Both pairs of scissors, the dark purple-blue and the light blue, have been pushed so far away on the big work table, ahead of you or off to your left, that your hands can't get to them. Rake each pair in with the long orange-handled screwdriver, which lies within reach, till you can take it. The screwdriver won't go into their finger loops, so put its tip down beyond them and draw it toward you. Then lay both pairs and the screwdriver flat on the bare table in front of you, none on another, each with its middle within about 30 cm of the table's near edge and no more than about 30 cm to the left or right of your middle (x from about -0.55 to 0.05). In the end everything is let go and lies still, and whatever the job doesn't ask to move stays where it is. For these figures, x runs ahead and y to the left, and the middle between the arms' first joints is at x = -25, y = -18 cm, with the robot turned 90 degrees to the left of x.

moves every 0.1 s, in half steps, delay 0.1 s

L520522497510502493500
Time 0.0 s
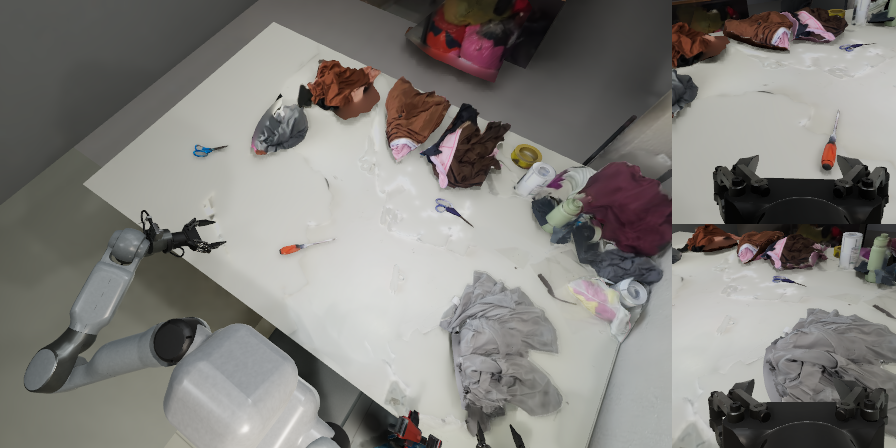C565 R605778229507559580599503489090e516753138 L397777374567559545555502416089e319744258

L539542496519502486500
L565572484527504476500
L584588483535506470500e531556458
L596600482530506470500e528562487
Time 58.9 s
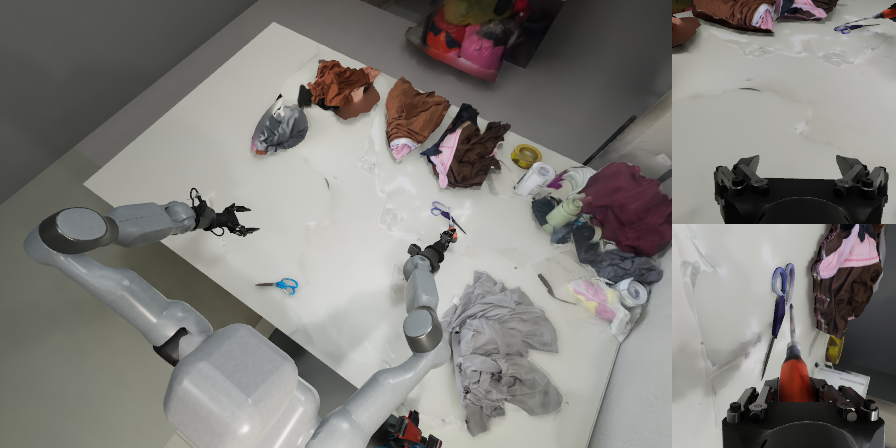C565 R615822392564542564515411544034e555731274 L423790393565567535547501411088e352667320

R446504450
R449504453
R451504457
R471502474e502480496
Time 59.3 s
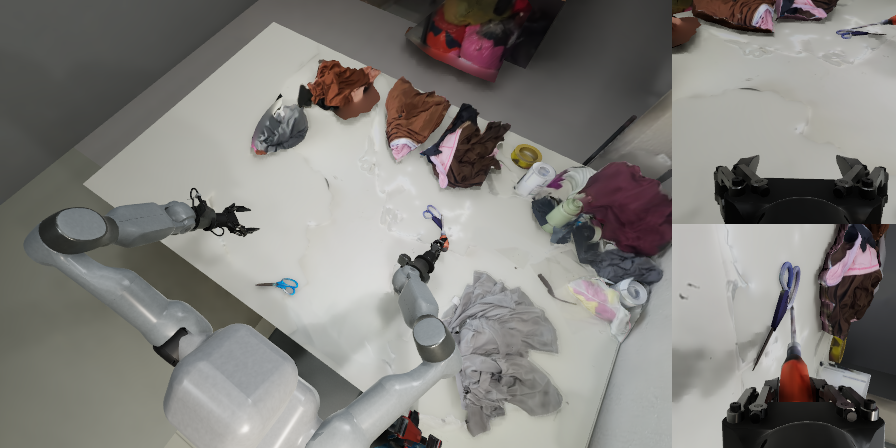C565 R604822382564542564515411544034e559726269 L423790393565567535547501411088e352667320

R489502491e495486506
hold
R496500501
R496500501
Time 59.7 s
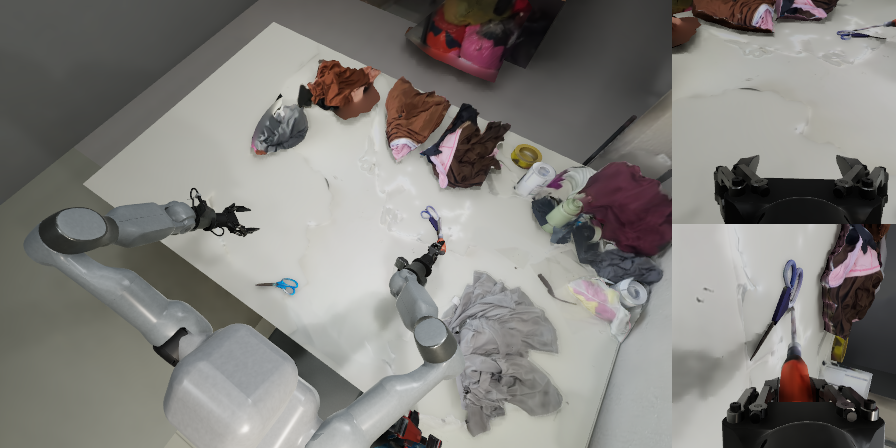C565 R603822381564543564516412544034e560724269 L423790393565567535547501411088e352667320

R496500501
R496500501
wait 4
R512502513
R526502526
R502500516
R473500500e484486519
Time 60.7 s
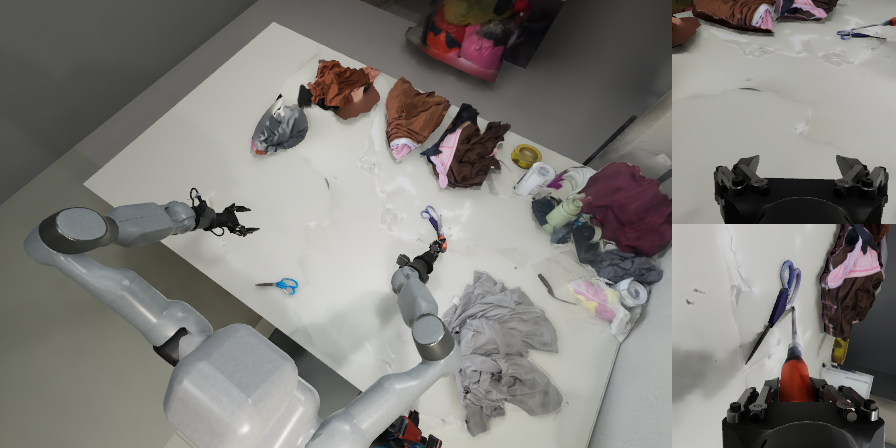C565 R605822383564543563516412544034e558724271 L423790393565567535547501411088e352667320

R443502490e486478518
R433498482
R431498476
R433498472e491480509
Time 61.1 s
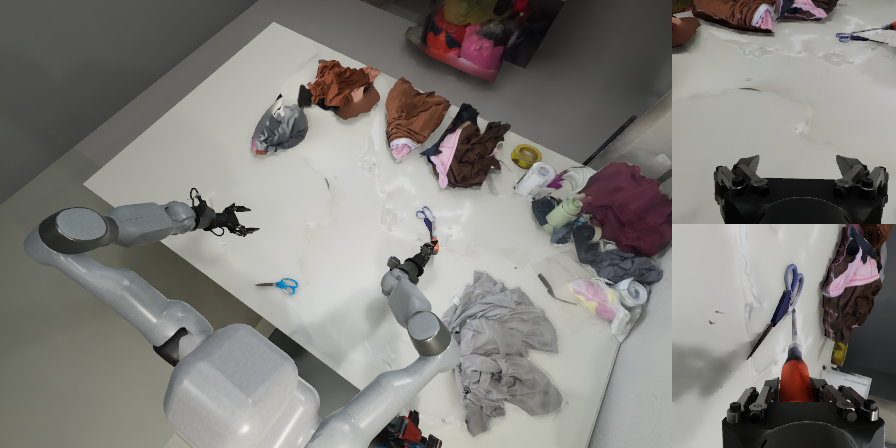C565 R595823380564543564515412544034e556721273 L423790393565567535547501411088e352667320

R439500468e480470520
R436498470
R435498468
R437498464e475474523
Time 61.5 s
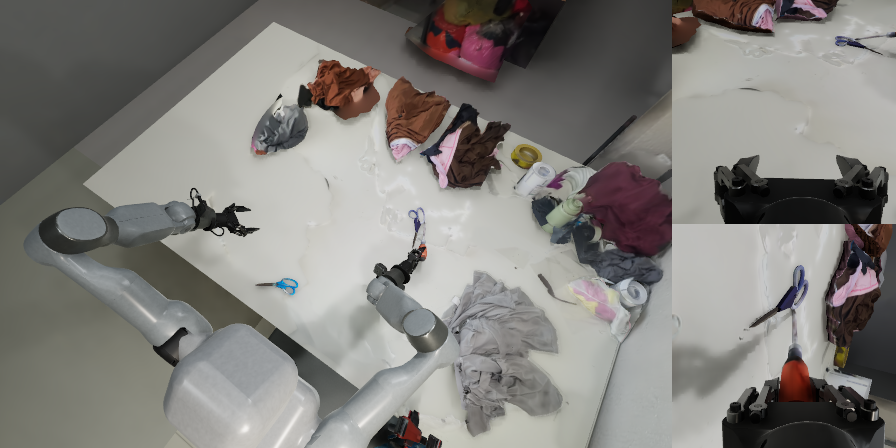C565 R581823373564543563516412544034e554716275 L423790393565567535547501411088e352667320

R440498462e473474524
R440496462
R443498460
R445500456e483488515
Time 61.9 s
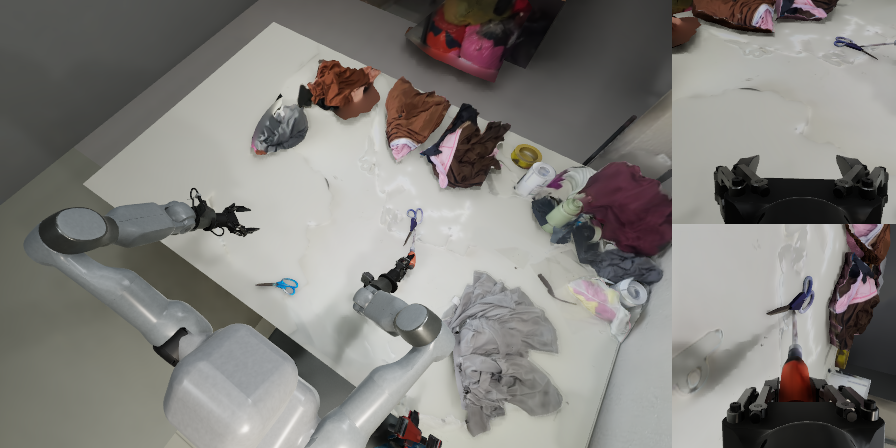C565 R569823364564543564516412544034e550713278 L423790393565567535547501411088e352667320

R447500455e477486519
R445498456
R444498454
R446502453e472494523
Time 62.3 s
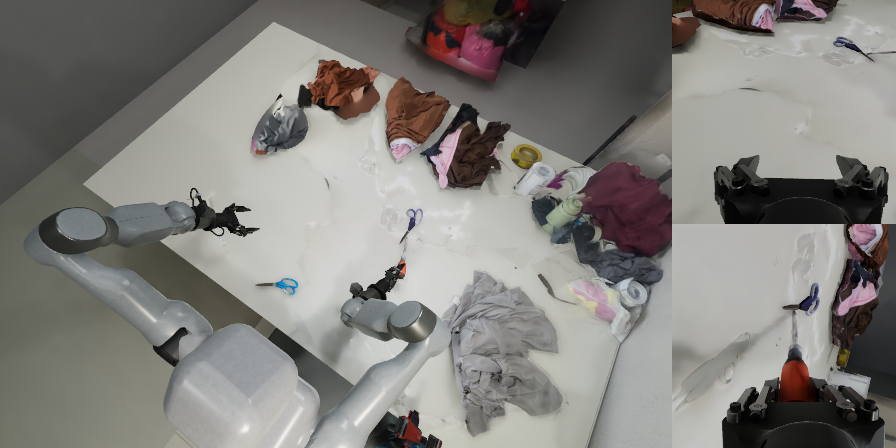C565 R560822356564543564515411544034e548711280 L423790393565567535547501411088e352667320

R449504453e462490530
R467498479e488502511 Le498502501
R469500478
R483500483
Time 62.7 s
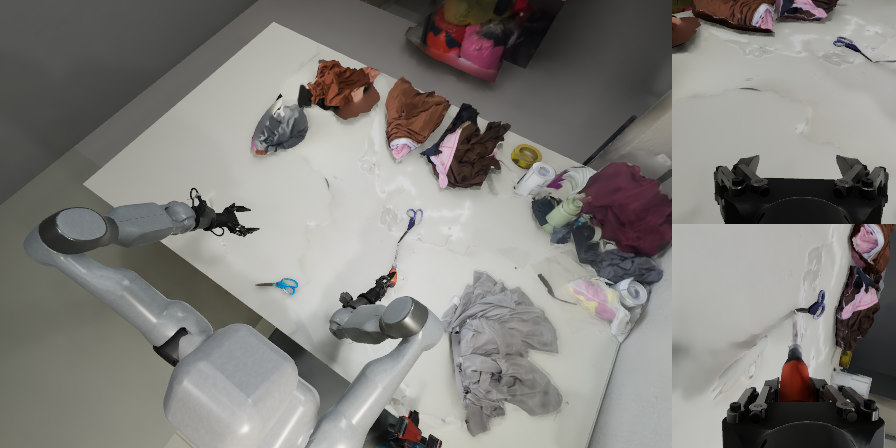C565 R552822348564542564515411544034e545711283 L423790393565567535547501412088e352667320

R490506490
hold
hold
R502472503
R504448505
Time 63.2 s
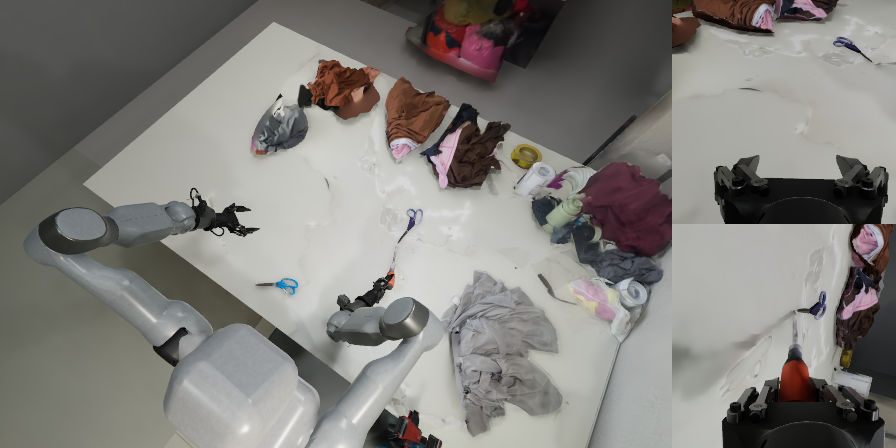C565 R550822346564544564516412545034e545711283 L423790393565567535547501411088e352667320

R532446536502494499490e482426493
R559462564502488499490e483430490
R581470584504484495490
R588482589503484498490
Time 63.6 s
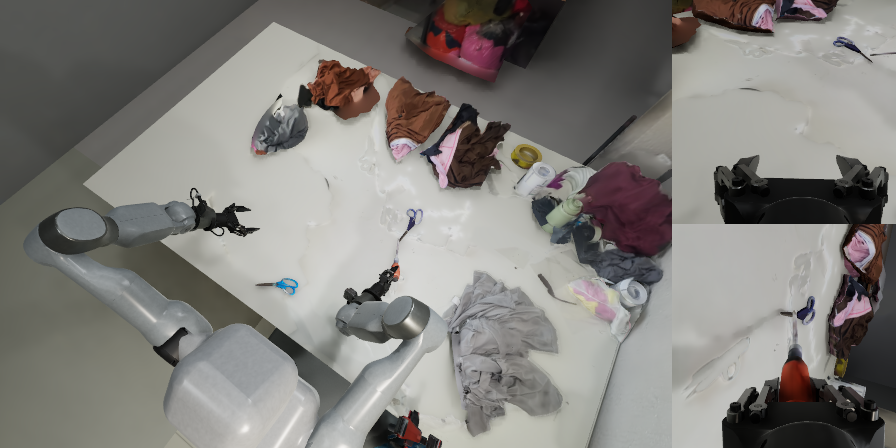C565 R557815357557544569512412546034e543700281 L423790393565567535547501411088e352667320

R595488586502484496490
R594486588502484496490
R594488588502484496490e529516482
R592488589502484496490e538528477
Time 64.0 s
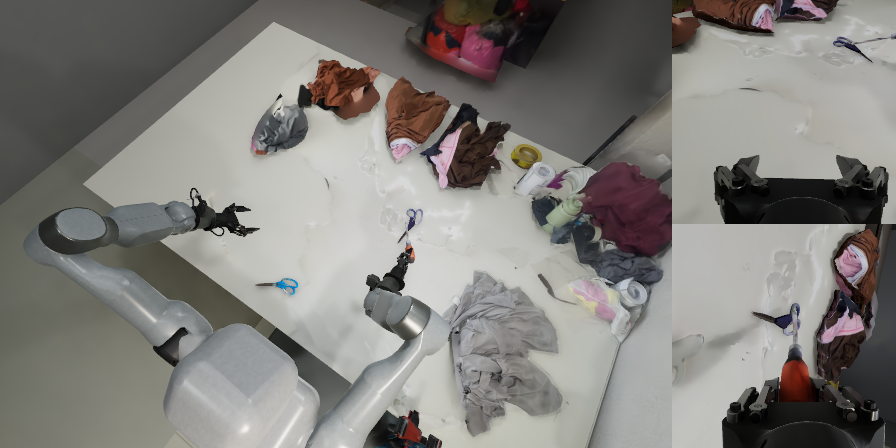C565 R572815375547544576505412548034e545699279 L423790393565567535547501411088e352667320

R597494582503486500490
R594494585502484499490
R587502575502486496490e527558493
R576512566502488496490e529572492
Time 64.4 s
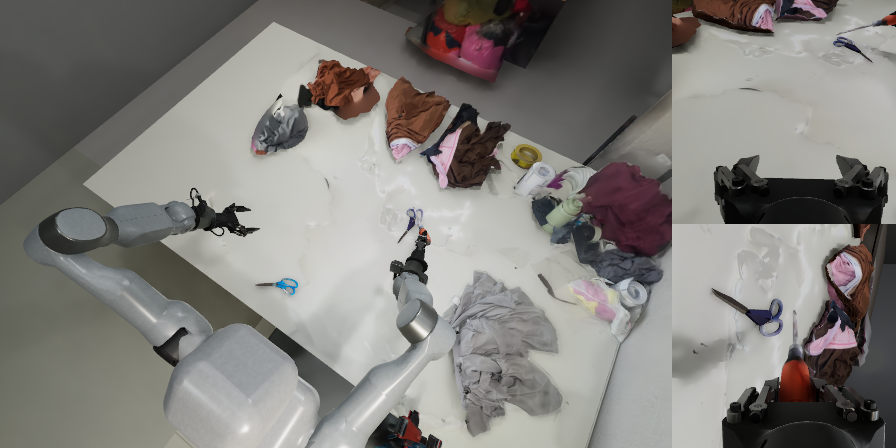C565 R588814393537543582498412547034e549707278 L423790393565567535547501411088e352667320

R549532533
R527540510
R497538490
R488528477e520518480
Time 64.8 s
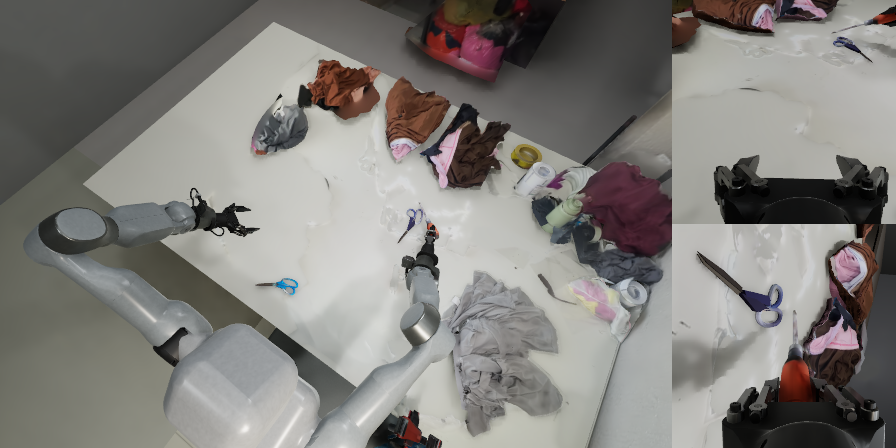C565 R594821396535543583498412547034e553716276 L423790393565567535547501411088e352667320

R485512459e530498466
R486504443
R481498437
R480496438
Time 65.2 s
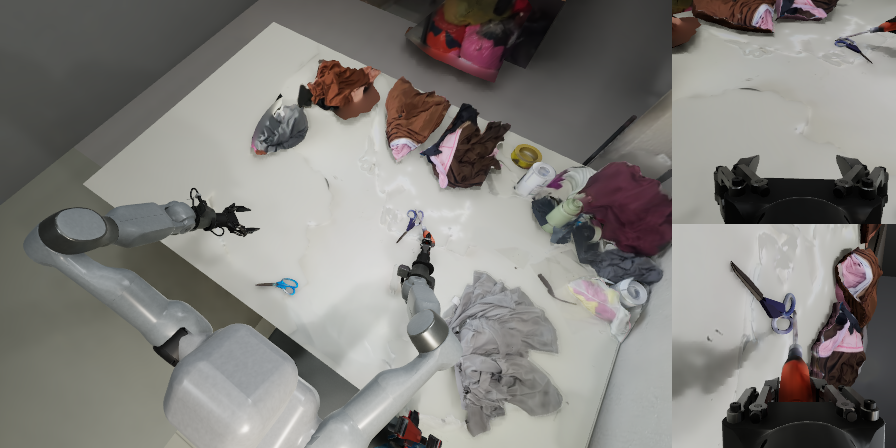C565 R589823387535543583497412547034e557715272 L423790393565567535547501411088e352667320

R480498435
R482500434e528486457
R481500437e528490457
R482502439
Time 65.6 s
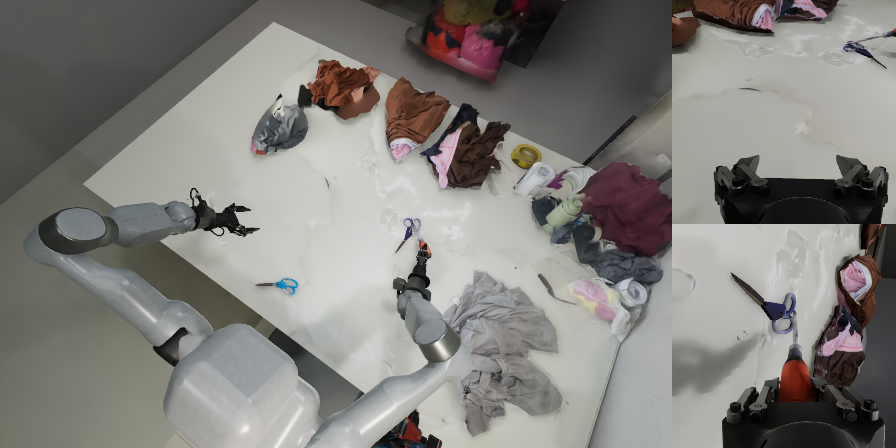C565 R585822375535543583497412547034e560711266 L423790393565567535547501411088e352667320

R491500464
R501500487
R504498499
hold
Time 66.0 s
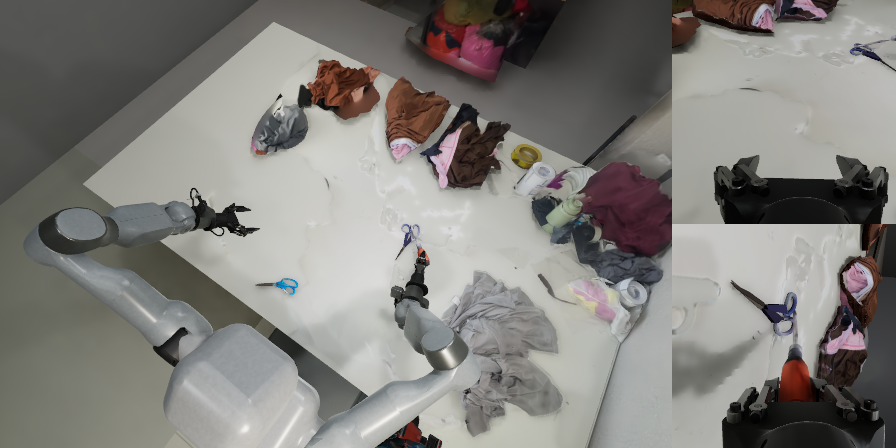C565 R583823370535543583498412547034e562709262 L423790393565567535547501411088e352667320

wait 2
R503472500
R502444499
R470432500499498513490
R438440496494496526490
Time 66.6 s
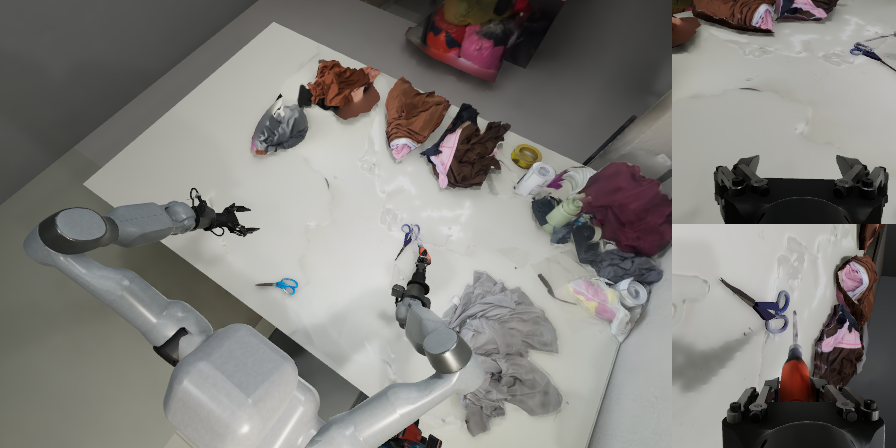C565 R581816369534545583500412548034e562703259 L423790393565567535547501411088e352667320

R399466494491492541490
R379486494491490551490
R370502488489490555490e520494453
R372504487489490555490e523510456
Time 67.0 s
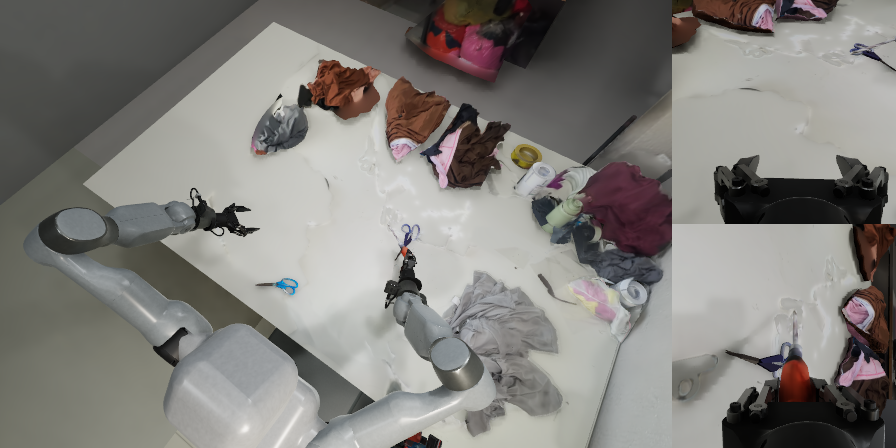C565 R558814367510561579526422557034e564696252 L423790393565567535547501411088e352667320

R370502488489492555490
R371508486487492554490
R367514484486490552490
R370518478485490551490
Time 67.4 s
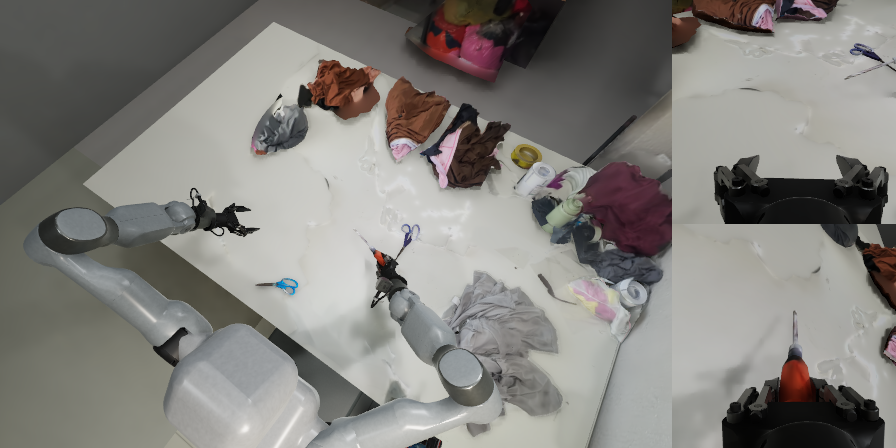C565 R531815364480566572549443566034e567700248 L423790393565567535547501411088e352667320

R372522477485490551490e516554501
R372522474485490548490e514562505
R373526472484490549490
R369528470483488547490
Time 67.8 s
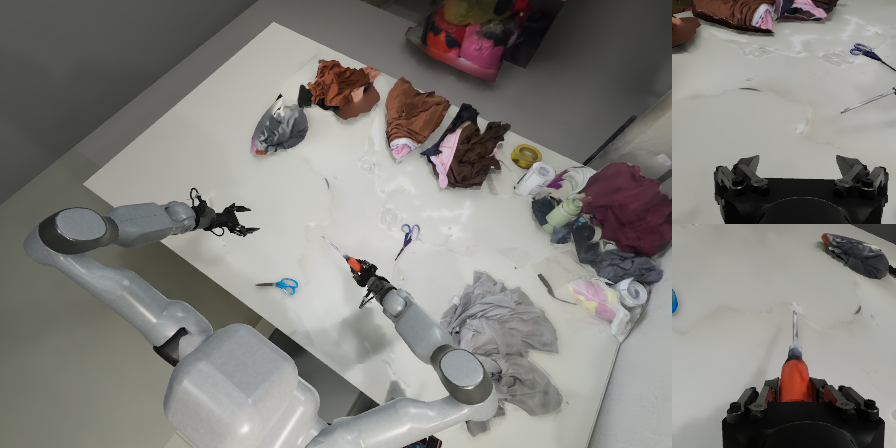C565 R509819359455563564558466574034e569708249 L423790393565567535547501411088e352667320

R372532470481488546490
R368530468483488547490
R401548476488492534490e491586529
R433568482491494521490e487586527
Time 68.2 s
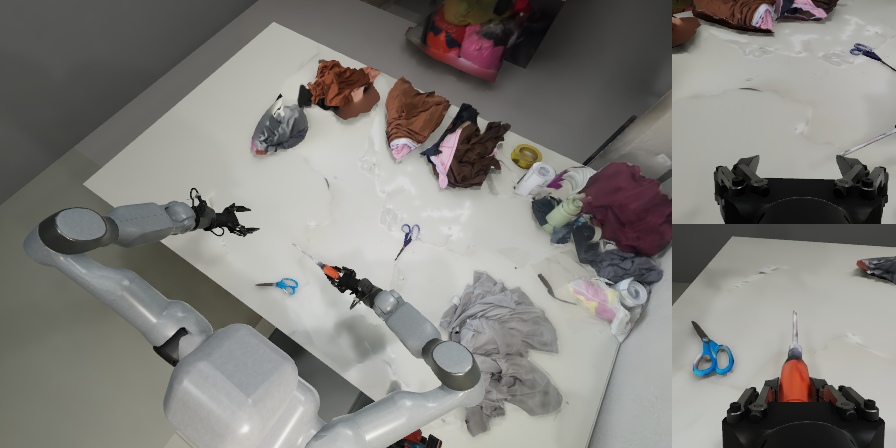C565 R485825354433552553559494581034e568720255 L423790393565567535547501411088e352667320

R466570490495498511490
R482566496
R490548500
R490536497
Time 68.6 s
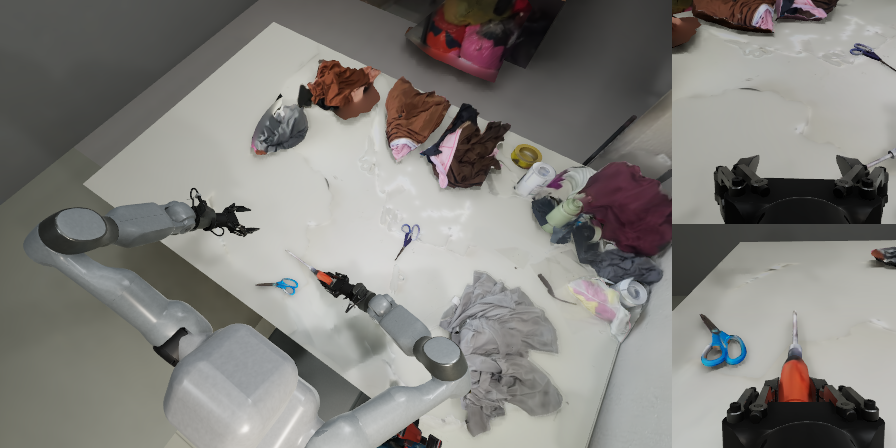C565 R480839352429549551558500581034e566733259 L423790393565567535547501411088e352667320

R492514499500498503526
R493504498500498503526
R493500498500500500523
R492502496500500500508
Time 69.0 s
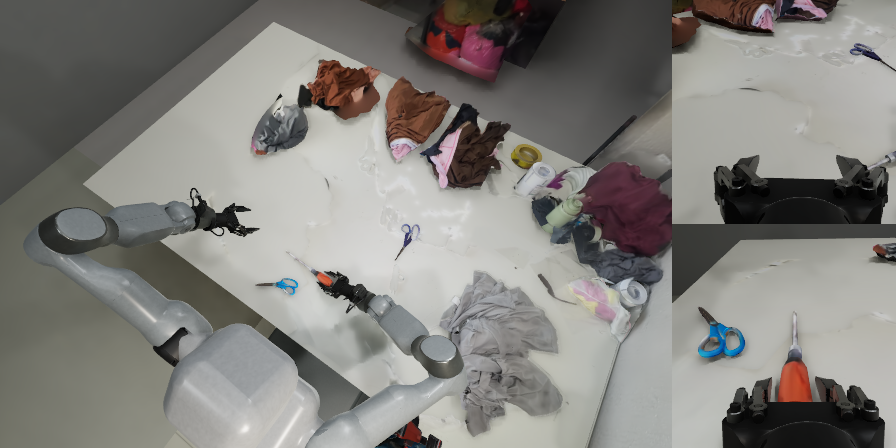C565 R480840353429549551558499581058e565735260 L423790393565567535547501411088e352667320

R491502494
R494502495
R495502496
R496502498
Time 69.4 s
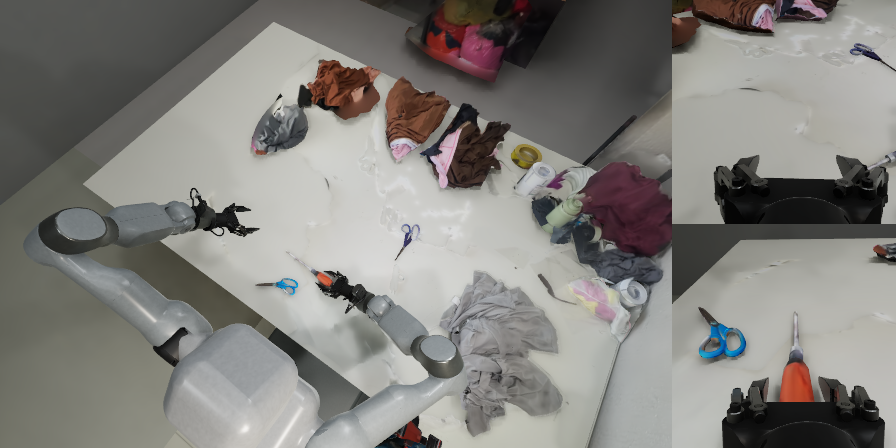C565 R479840352429549551558500582059e565735260 L423790393565567535547501411088e352667320

hold
hold
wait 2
R500470500
R500442500
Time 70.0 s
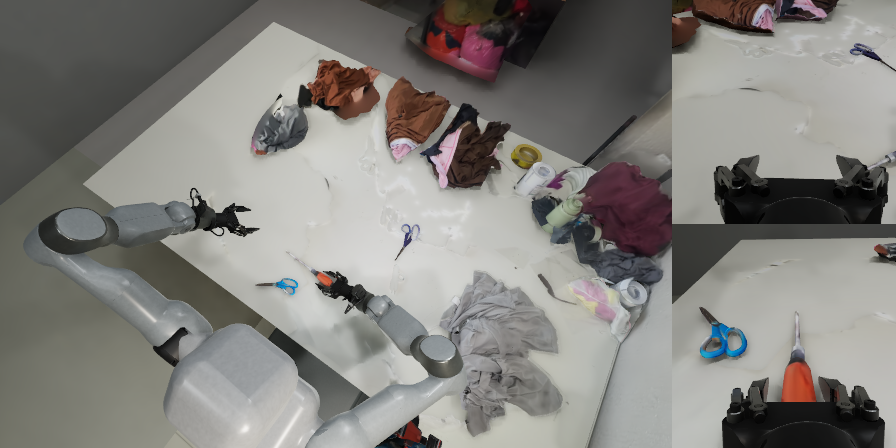C565 R478839351428549550557500582059e565733259 L423790393565567535547501411088e352667320

R531414522495508496500
R556404539490516493500
R589434564485528486500
R607478575480534483500
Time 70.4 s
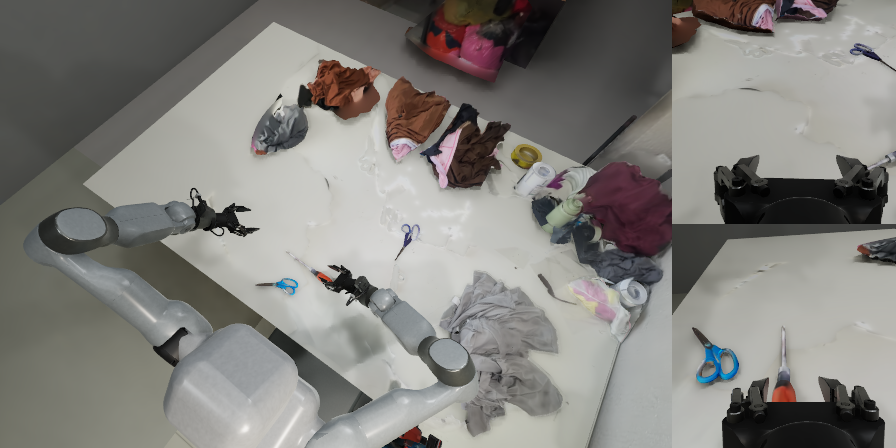C565 R485827356435555552564504576059e567724257 L423790393565567535547501411088e352667320

R617502578479536481500e495482506
R616504581479538481500e490490517
R617500578479542485500
R618500573482544486500
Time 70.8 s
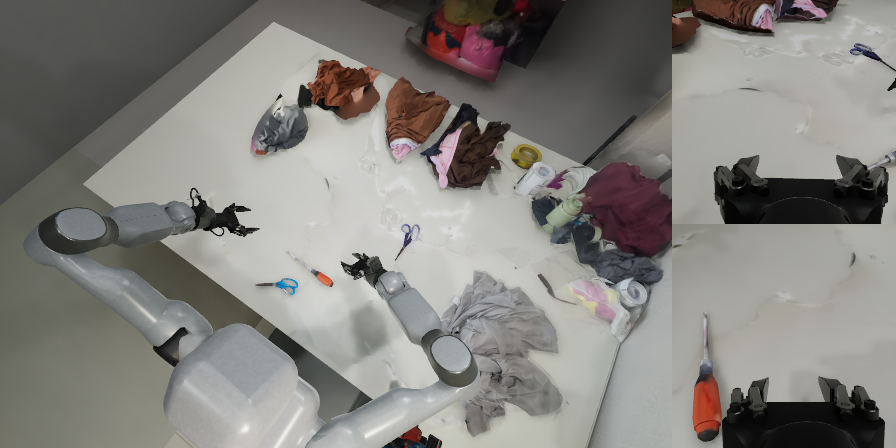C565 R512829372461574555586507551059e566718259 L423790393565567535547501411088e352667320

R622496565486548488500
R624496558489550491500
R628494550492554496500e497516510
R629492544495558496500
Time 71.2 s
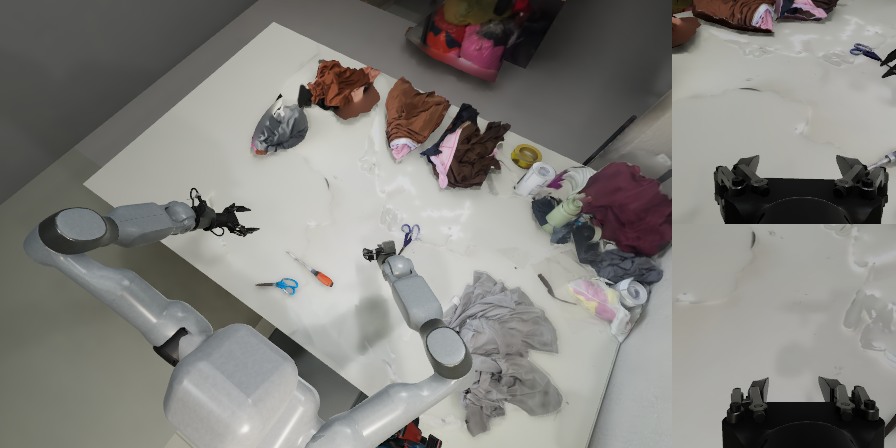C565 R538829383488581558599504516059e563718263 L423790393565567535547501411088e352667320

R629494537495560496505
R628492536495560496505
R618504535498556497500
R610516536498550497500
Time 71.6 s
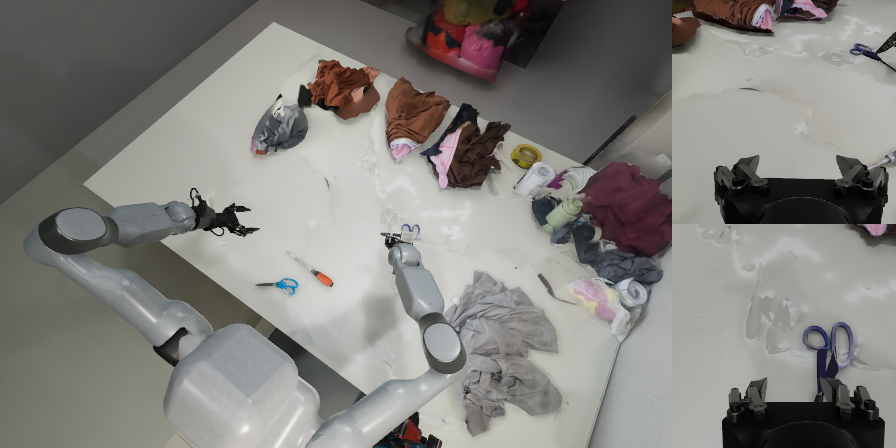C565 R565828390515583554596501472063e561724267 L423790393565567535547501411088e352667320

R564544520497530500500
R524562512500510500500
R500548503
R500520497
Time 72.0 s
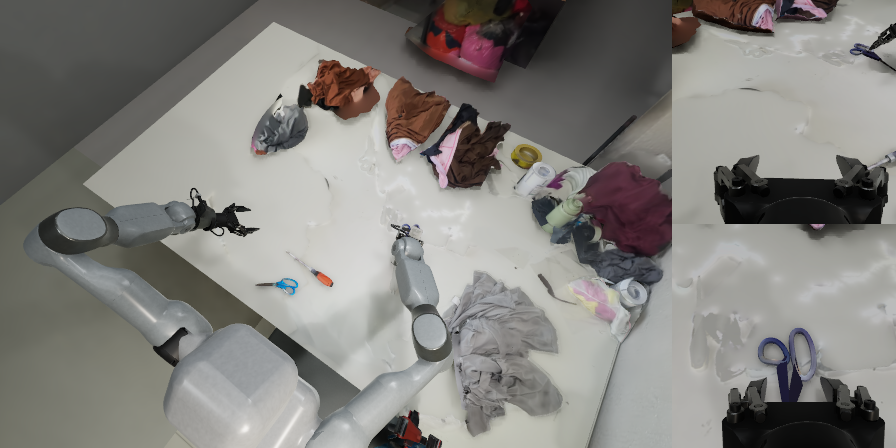C565 R574837392522583551592500460063e557730272 L423790393565567535547501411088e352667320

R501498502
R504496502
R504496502
R504496502
R501496502
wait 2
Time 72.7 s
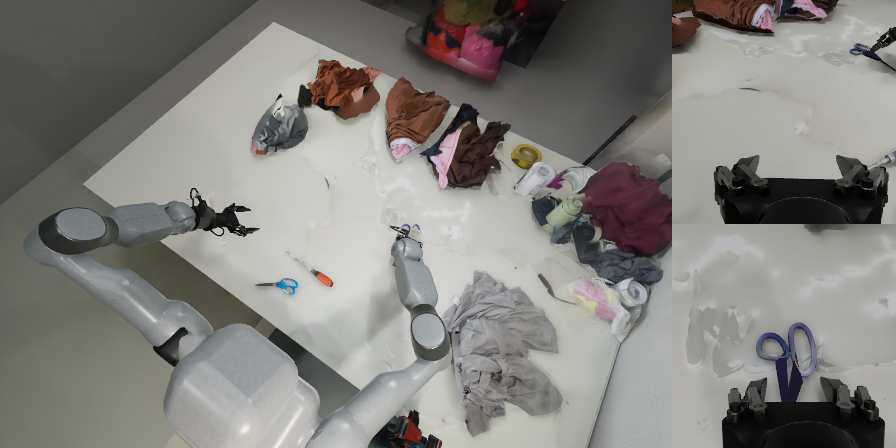C565 R574837393522583551592500460063e556731273 L423790393565567535547501411088e352667320

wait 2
R500504500
R500510500
R498514501500502500500
R497514502
R496514501
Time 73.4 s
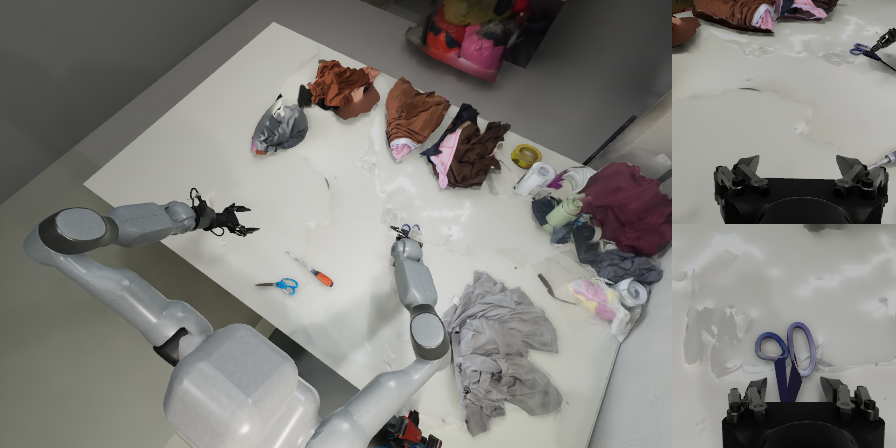C565 R574839393523583551591500459063e556732273 L423790393565567535547501411088e352667320

R497512502
R496514501
R497514502
R498514501500500500490
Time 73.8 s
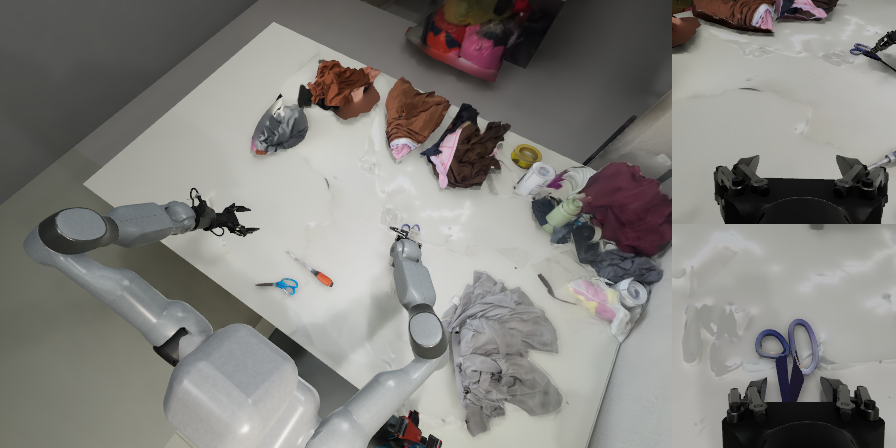C565 R574840393523583551591500459063e555733274 L423790393565567535547501411088e352667320

R498514501500502500490
R497516500500500500492
R497514500
R499510498500500500460
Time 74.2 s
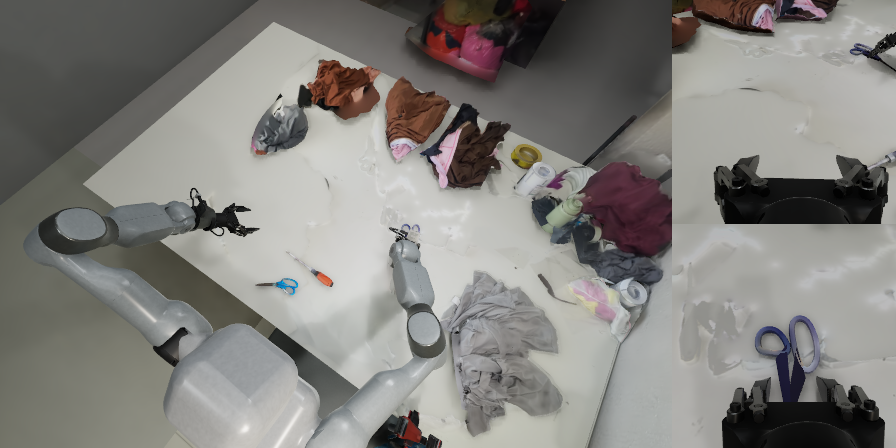C565 R574843393523583551591500459053e555734274 L423790393565567535547501411088e352667320

R500504500500500500460
R497504500500500500460
R497504500500500500474
R497504500500500500474
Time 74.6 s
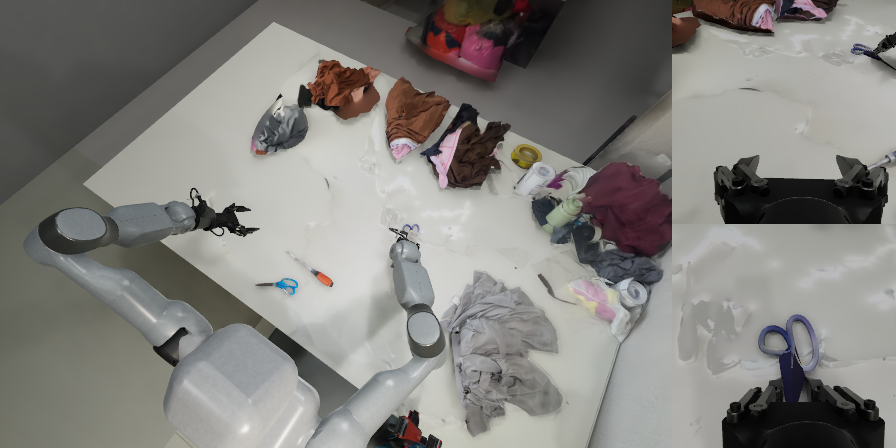C565 R574843393523583551591500459026e555735274 L423790393565567535547501411088e352667320

R497504500497500500474
R497504500
R496504498
R499504496
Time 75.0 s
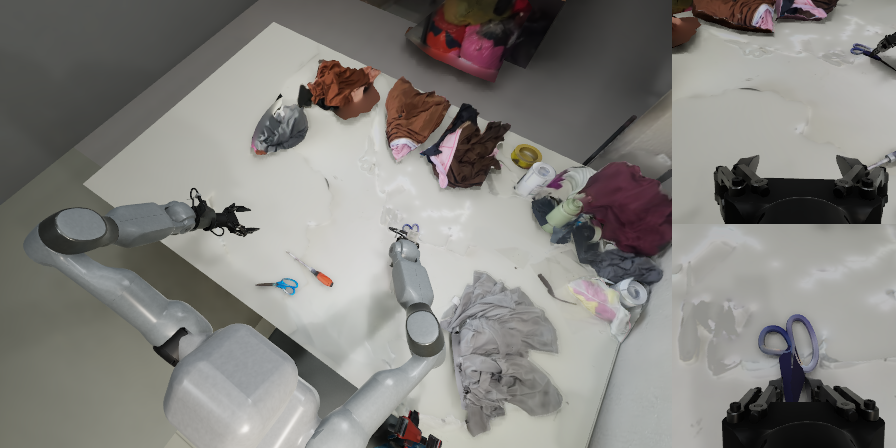C565 R574843393523583551591500459026e554735275 L423790393565567535547501411088e352667320

R499504496
R500504497
R500504497
R500502497
R500502497
R500504497
R499490496
R499478496
R500468497
R506458505
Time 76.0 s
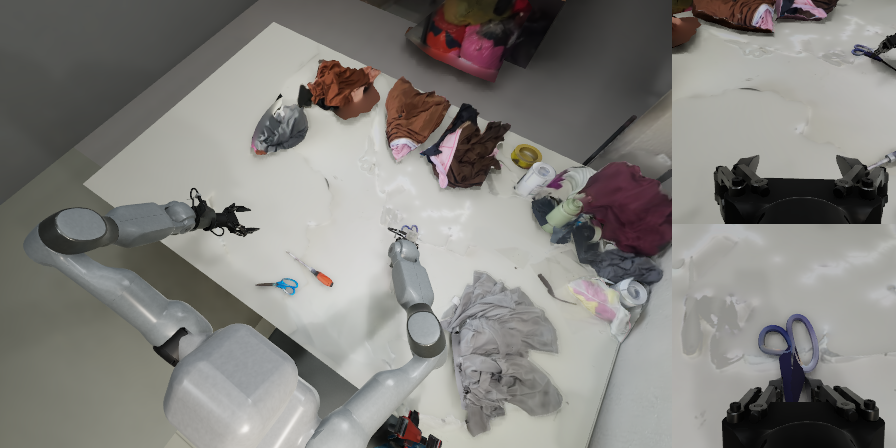C565 R572842391522584549591500459026e555733274 L423790393565567535547501411088e352667320

R509464509
R508476511
R506486508
R506486508
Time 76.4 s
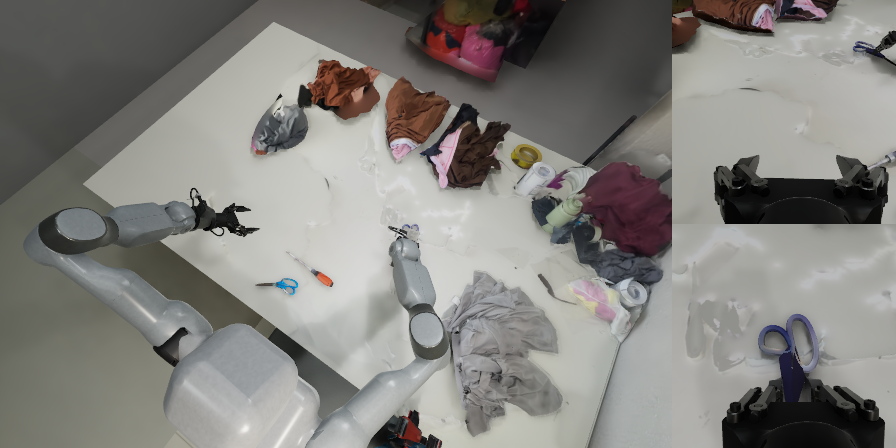C565 R572839391523584549591500459026e556732273 L423790393565567535547501411088e352667320

R506486508
R506486508
R506488508
R504492505
R502496503
hold
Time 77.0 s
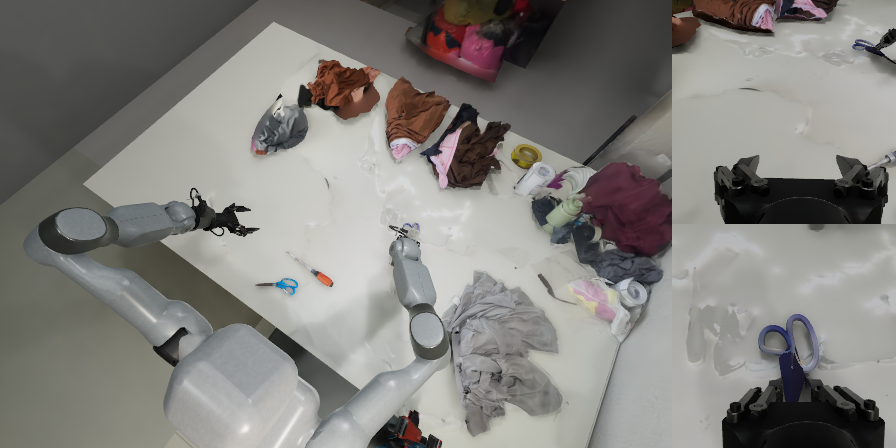C565 R573838392523584550591500459026e556730273 L423790393565567535547501411088e352667320

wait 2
R499470498
R498440497
R482426469494480502490
R466432436487462502490
